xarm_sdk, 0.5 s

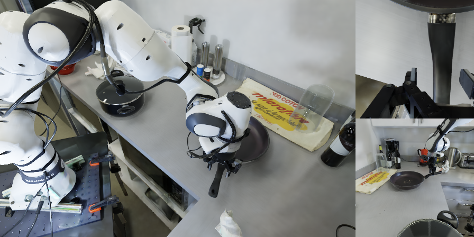R 593 -157 81, -3 0 -100, 74 -67 -2, 62. Camera 322 -529 779, 21 69 -70, 96 -29 0
arm.set_servo_cartesian([592.9, -157.3, 80.6, -178.8, 1.4, 47.7])
arm.set_gripper_position(597)

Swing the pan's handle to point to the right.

arm.set_servo_cartesian([596.9, -159.9, 74.2, -179.8, 0.4, 49.0])
arm.set_gripper_position(559)
